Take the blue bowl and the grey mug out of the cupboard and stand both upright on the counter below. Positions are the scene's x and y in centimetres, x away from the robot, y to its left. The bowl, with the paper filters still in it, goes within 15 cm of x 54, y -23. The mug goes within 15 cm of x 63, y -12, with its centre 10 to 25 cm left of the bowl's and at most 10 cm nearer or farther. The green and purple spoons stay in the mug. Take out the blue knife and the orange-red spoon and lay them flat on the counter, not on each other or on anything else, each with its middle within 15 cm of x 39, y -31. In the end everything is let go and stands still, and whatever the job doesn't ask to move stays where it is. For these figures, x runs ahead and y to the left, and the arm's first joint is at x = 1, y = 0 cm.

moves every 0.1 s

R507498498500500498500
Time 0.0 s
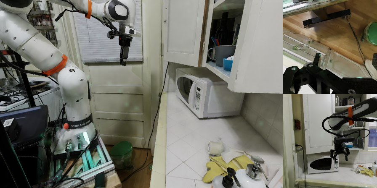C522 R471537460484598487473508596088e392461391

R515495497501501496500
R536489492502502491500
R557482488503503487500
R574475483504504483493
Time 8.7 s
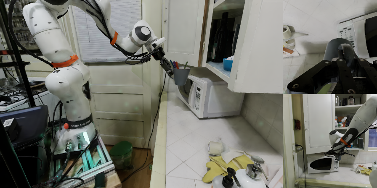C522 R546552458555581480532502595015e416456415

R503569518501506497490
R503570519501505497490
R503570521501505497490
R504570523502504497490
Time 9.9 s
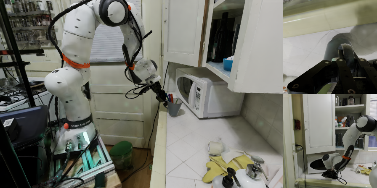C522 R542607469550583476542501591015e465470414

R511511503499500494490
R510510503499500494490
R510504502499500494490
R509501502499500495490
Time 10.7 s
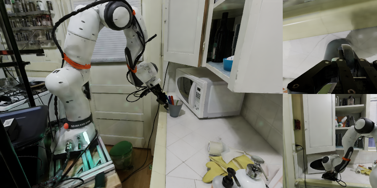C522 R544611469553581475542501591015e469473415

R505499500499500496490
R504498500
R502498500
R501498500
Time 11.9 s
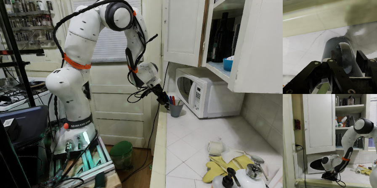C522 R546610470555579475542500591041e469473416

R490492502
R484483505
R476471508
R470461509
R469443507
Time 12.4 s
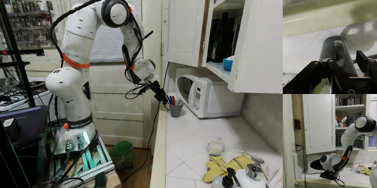C522 R541604474555580475542499591041e463469417

R470428504
R478414499
R486406494
R497405481502502498500
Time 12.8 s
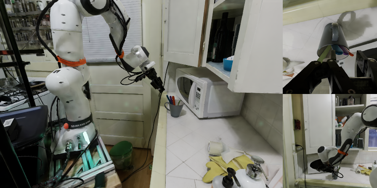C522 R536581477553581474543500590041e442460418

R503408472505505497500
R512417457510511496500
R519425446514516496500
R524437437518520496500
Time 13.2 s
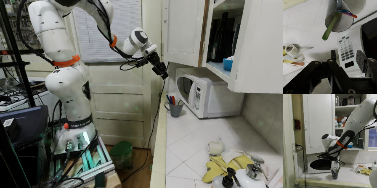C522 R540555466553581474555491583041e419456417

R527446433521523496500
R528453433522524496500
R529456433523525496500
R531457434523525496500
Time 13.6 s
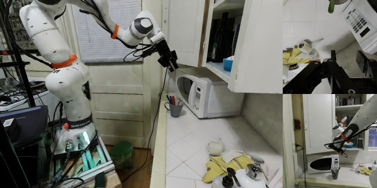C522 R549539445550584478573473562041e410456414

R533455435523526495500
R536453436523526495500
R537453436523526496500
R540453438524527496500
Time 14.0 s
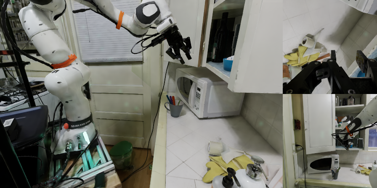C522 R558524425550585484584457533041e410456411

R543454439524528497500
R551460452523527498500
R558465464522526499500
R554478480518520500500
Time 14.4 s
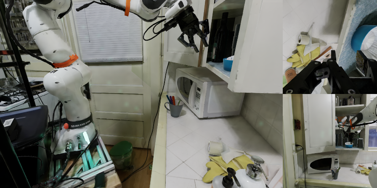C522 R569510409551585489586448502041e416456409

R548487490514515501500
R534497497510510502500
R522501499507506502500
R514503499505504502500
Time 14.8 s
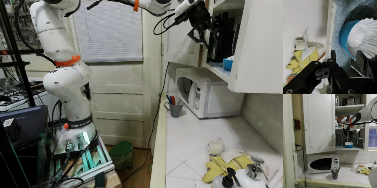C522 R577507408551586491585448490041e424455408

R509503499504503502500
R507503499503502502500
R506504499503502502500
R506504498502502502500
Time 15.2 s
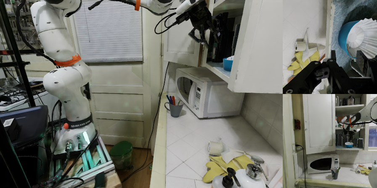C522 R578507408550586492585449488041e426455408

R505503498
R504502499
hold
hold
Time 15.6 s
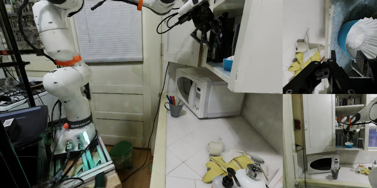C522 R580508408549587492586451487041e428456407

R498499501
R497499500
R497499500
R497499499
R497499499
R497499499
R497499499
R498500499
R498500500
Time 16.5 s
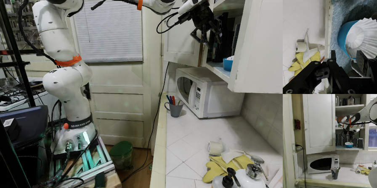C522 R580508408549587492586450487041e428456408

hold
R499501500
R499502500
R499502500
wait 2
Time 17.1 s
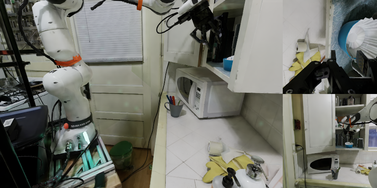C522 R579508408549587492586451487041e428456408

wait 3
R510508499
R519517498
R528528496
R536535495
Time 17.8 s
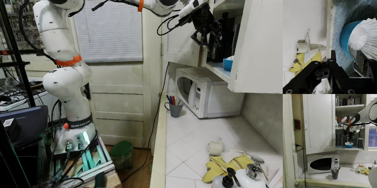C522 R581512408548587492586451486041e430456407

R538540494
R537540494
R533534495
R530528496
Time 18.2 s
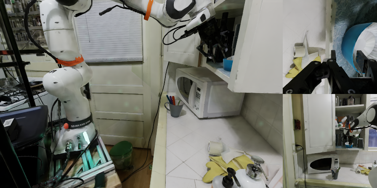C522 R588524407547588493587452486041e438457406

R523516497
R518507497
R515500498
R513498498499499497500
